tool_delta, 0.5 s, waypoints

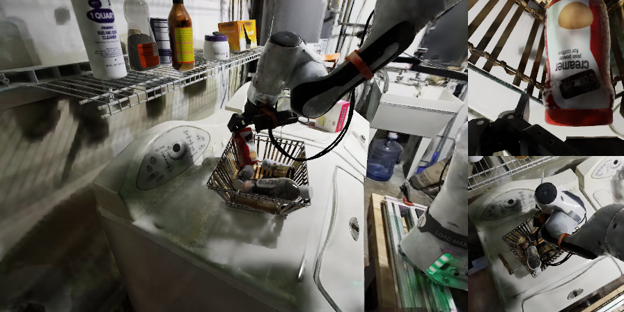R 55 338 700, -19 90 40, -88 2 -47, 85. Camera 456, 2 52 85, 100 -5 0

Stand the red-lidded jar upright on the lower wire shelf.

R494505507498498501456
